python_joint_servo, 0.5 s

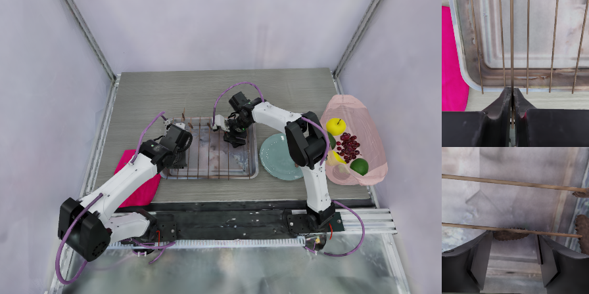R joints 31 125 93 -44 -25 -58, 366 -31 22, -2 49 -87, 100 4 0, 55. L joints -35 69 53 -48 -15 -28, 227 184 124, 50 -3 -87, -6 -100 0, 2. Camera -154 37 941, 47 -1 -88, -5 -100 -1
right.servo_j([0.541, 2.175, 1.631, -0.761, -0.435, -1.008])
right.gripper.move(0.055)
left.servo_j([-0.608, 1.205, 0.927, -0.840, -0.270, -0.482])
left.gripper.move(0.002)

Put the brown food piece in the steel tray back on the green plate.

right.servo_j([0.542, 2.169, 1.620, -0.754, -0.453, -1.001])
right.gripper.move(0.054)
left.gripper.move(0.000)
